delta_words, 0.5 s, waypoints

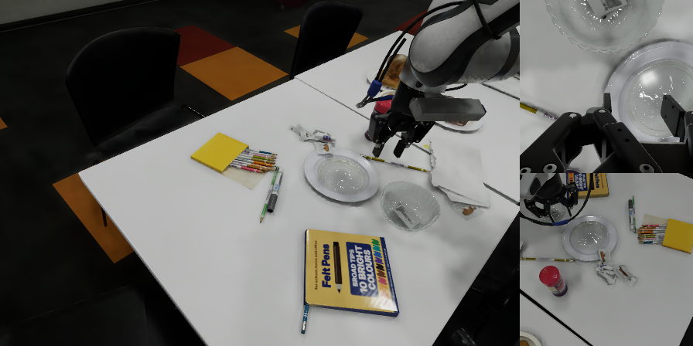R 327 482 574, -6 100 -7, -98 -7 -17, 51. Camera 591, 6 70 71, 100 -8 0

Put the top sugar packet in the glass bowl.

R left 70 down 25 away 121 tipaway 3 cw 22 tipleft 4 open 1
